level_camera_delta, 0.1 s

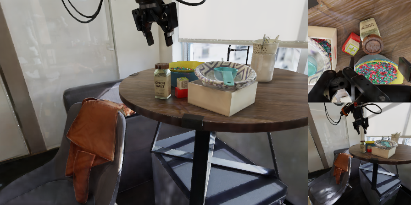R 14 42 560, 18 97 18, -70 0 71, 72. Camera 209, -2 37 93, 100 5 0

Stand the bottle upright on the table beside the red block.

R498499500500499499499
